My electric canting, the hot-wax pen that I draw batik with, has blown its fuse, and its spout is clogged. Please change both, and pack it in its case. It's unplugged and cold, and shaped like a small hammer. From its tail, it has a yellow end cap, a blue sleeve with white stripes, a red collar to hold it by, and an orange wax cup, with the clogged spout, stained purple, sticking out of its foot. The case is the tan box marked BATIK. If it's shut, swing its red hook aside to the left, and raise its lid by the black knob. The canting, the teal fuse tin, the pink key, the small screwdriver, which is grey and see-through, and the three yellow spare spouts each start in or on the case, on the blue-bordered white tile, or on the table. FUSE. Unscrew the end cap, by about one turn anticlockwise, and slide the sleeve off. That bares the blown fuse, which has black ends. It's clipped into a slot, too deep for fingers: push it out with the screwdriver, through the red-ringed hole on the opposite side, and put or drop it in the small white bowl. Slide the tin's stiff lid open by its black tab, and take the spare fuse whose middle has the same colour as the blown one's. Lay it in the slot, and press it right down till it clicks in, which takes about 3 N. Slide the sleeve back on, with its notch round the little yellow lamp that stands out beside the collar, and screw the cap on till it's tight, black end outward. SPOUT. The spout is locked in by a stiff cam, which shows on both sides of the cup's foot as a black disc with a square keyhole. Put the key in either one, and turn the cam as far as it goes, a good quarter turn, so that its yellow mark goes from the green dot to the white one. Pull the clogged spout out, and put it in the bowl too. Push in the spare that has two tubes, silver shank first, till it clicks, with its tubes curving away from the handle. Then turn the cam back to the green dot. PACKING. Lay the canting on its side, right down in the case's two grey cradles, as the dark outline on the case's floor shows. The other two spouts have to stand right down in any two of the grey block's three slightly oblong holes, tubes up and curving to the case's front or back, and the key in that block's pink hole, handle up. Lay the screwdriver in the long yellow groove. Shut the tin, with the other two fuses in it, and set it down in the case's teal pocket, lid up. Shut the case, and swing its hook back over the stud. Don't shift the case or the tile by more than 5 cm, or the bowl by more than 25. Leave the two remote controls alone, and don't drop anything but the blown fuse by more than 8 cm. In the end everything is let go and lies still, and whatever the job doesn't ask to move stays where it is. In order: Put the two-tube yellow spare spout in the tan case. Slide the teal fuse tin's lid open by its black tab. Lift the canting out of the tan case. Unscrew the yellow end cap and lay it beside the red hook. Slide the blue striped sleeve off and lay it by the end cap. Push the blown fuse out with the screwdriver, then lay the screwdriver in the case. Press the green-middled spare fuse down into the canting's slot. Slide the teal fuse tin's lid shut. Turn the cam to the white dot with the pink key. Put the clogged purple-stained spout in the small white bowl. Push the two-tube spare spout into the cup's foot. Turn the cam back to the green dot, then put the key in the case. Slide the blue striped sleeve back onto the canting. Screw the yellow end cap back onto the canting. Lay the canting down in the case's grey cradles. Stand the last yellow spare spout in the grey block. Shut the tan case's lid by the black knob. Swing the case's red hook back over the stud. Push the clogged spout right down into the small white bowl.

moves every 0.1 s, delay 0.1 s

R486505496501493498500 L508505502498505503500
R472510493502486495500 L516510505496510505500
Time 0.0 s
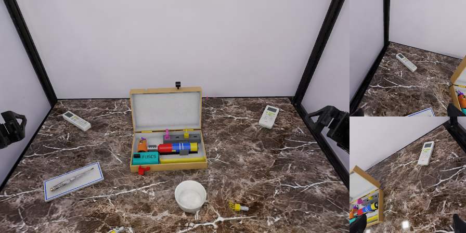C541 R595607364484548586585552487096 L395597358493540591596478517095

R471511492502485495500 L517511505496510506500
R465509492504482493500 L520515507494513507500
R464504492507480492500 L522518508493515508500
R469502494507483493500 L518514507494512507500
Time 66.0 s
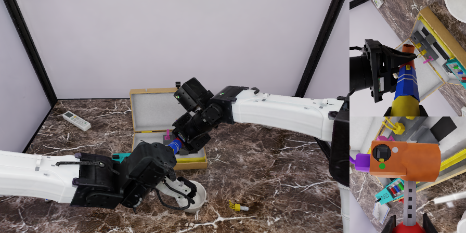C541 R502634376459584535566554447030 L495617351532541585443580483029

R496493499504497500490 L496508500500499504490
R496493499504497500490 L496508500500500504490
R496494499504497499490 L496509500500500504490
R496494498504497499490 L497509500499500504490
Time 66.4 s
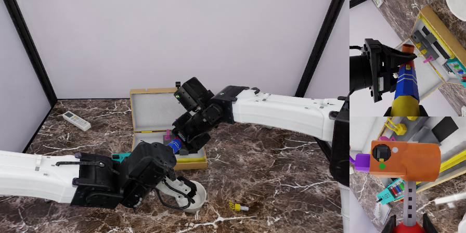C541 R502634376458584535565554447030 L495617351531541586443580483029

R497495498503497499490 L497509500499500504490
R497495498502497499490 L497508500499500503490
R497496498502497500490 L497508500499500503490
R497497498 L497508500499500503490
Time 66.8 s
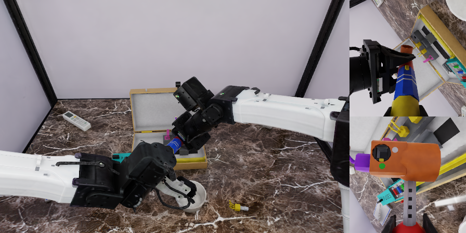C541 R502633377459583537566555449030 L495617351531541586443580483029

R498497498 L497507500499500503490
R498498497 L498506500
R499498497 L498506500
R499498497 L498505500
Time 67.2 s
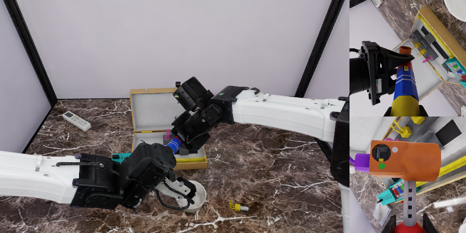C541 R501633377459583538567555451030 L495618351531541586442580482029

R500501496496500501508 L498505500
R501503496494501502500 L498505500
R501504495493501502517 L498505500
R501504494492502502517 L499504500
R501504497493502502512 L501502500
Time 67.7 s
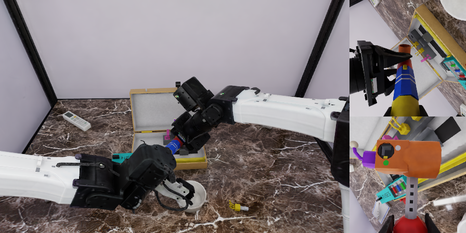C541 R501632374456583534567555451046 L492622351527545585436575481029

R502510503495504500500 L509488500501501494490
R504516505496505498500 L512478501502501489490
R505518507496506497500 L513478501503501489490
R505518507496506497500 L512478501502501489490
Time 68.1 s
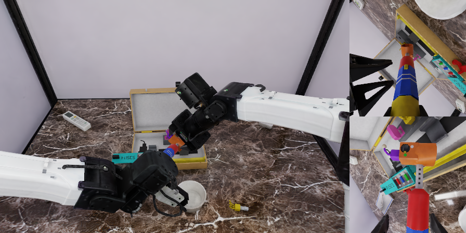C541 R500629373454582532566557451046 L492624351525546585434572480029

R505518507497506497500 L511480500502501491490
R504517507497505497500 L508482500502501493490
R503516506498503497500 L506486499501501494490
R503514505499502497500 L503491499501501496490
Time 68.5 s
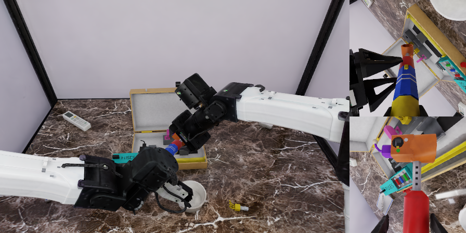C541 R500631373455583532565555448046 L494621351528543586438577481029

R502510504 L502493499
R503502504 L501498499
R502499503 L500502499
R502499503 L500504499
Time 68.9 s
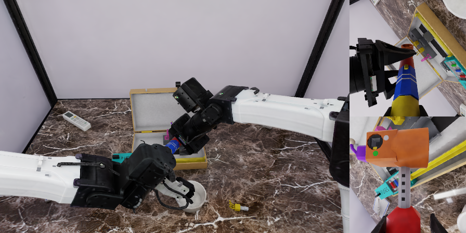C541 R500634374457585531566553447046 L494618352530541586442579482029

R501499502 L500504499
R501499502 L500504499
L499504500
L499504500
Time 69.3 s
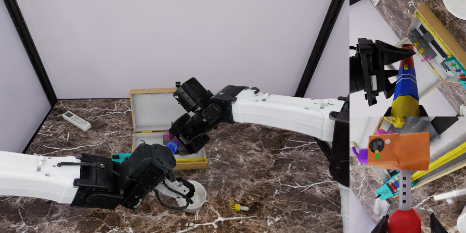C541 R501634374457585532566553446046 L494618351530541586442579482029

L499504500
L499504499
L499503500
L499503500
L499503500
L499503500
L499503500
L499503500
R501497499500501499500 L500503499502504510490
R502495499 L500503499505508518490
R501495499 L500502500505507516490
R501495498 L500501501503505511490
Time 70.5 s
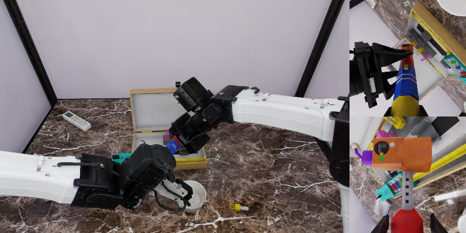C541 R501634375457584532565554447046 L494619351529542586433573487029

R501495498 L500501501502502506490
R501495498 L501501500501501503490
R501495498
R501495498
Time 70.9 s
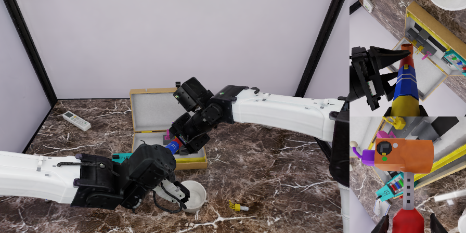C541 R501634375458585532565553447046 L494619351529542586430570490029

R500495498
R500496498
R500498498
hold
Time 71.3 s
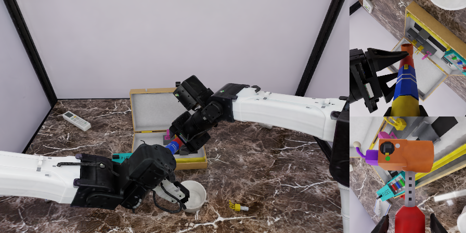C541 R501633375458585533566553446046 L494619351529542586429570490029

hold
hold
hold
hold
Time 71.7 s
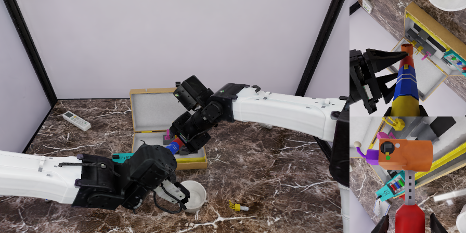C541 R502633375458585532565553446046 L494619351529542586429570490029

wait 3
R498501500501500502500
R497503499501500504500
R497503499501500504500
R498502499501500504500
R496497500502500504472
R496495500502500503472
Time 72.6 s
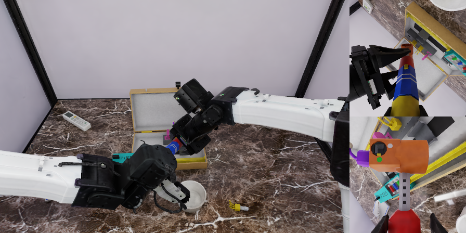C541 R502635375458584533564554445036 L494619351529542586429570490029

R497495500501500503482
R499497498500499502489
R499497498500499502489
R499497498500499502489
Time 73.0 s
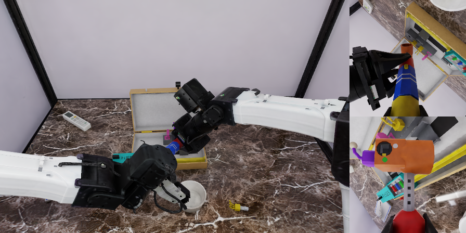C541 R501634375457584534564555446030 L494619351529542586429570490029

R499497498
R499498498
R499498499
R499498499
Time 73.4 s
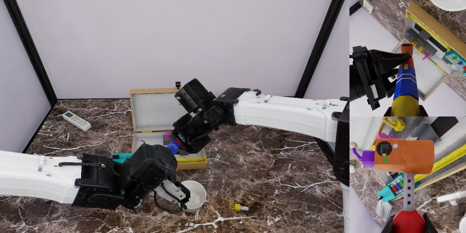C541 R501634375456583534563555446030 L494619351529542586429570490029

R499498499
R499498499
R499499499
R499499499
R499499499
R499499499
R499499499
R499499499
R499499499
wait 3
L499501500493492482490
L499501499487483463490
R499499499 L499500499481475447490
R499498499 L500500499478471437490
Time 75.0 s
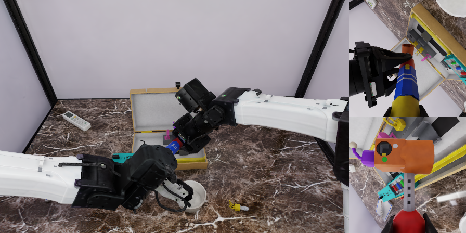C541 R501634375456583534563556446030 L494619351529542586446582478029

L499500499477468432490
L500500499476467430490
L500500498476467429490
L500499498475466427490
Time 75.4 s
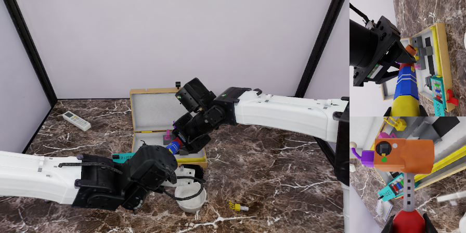C541 R501634375456583534564556447030 L494619351529543586508588453029

L500498499475466427490
R499499499 L499498499475465426490
R499498499 L499498499475465426490
R499498500 L499498499475465426490
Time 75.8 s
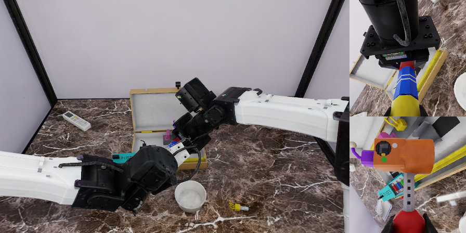C541 R501633375456583534564556447030 L493619351529543585570551450029

R499498500 L499497500475465426490
R498499500 L499497500476465426490
R498499500 L498497501475465426490
R498499500 L498497501475465427490
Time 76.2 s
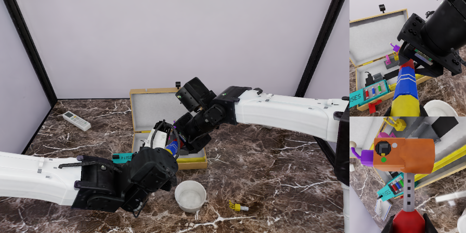C541 R502633375456583534565555447030 L493619350530543585595487473029

R498499500 L498497501475465426490
R498499500 L497497501475465427490
R498499500 L497497501475464427490
R498499500 L497497501475465427490
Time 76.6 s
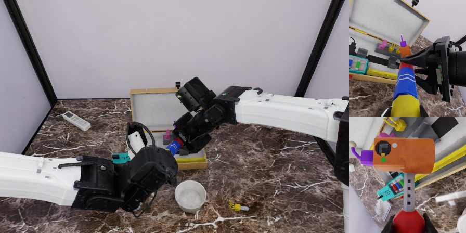C541 R502633375456583534564555447030 L493619350530543585570430510029

R498499500 L497498501481473445490
R498499500 L497498501488482464490
R498499500 L497499501493490480526
R498499501 L497499501496494489526
